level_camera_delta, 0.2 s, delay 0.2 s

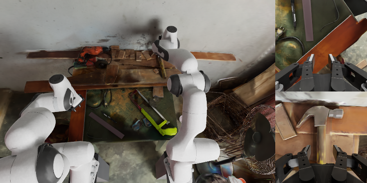R 222 1064 992, -5 98 20, 99 3 10, 49. L -383 1003 473, 0 100 1, -60 0 -80, 31. Camera 1196, 1 86 51, 100 -2 0

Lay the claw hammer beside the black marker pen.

R496536512500500500501 L500500500500500500499
